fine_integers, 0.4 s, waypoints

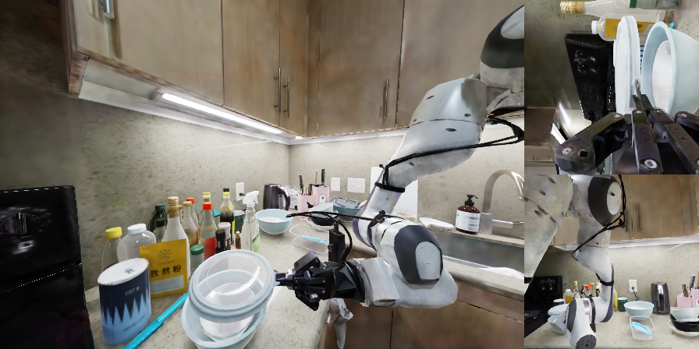R 437 298 127, 49 87 -1, 1 -2 -100, 3. Camera 176 480 391, 89 -46 -7, -46 -89 0
43679,29840,12750,-15450,3887,-4144,326

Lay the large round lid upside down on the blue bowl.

44386,30805,13147,-15343,3858,-3884,32
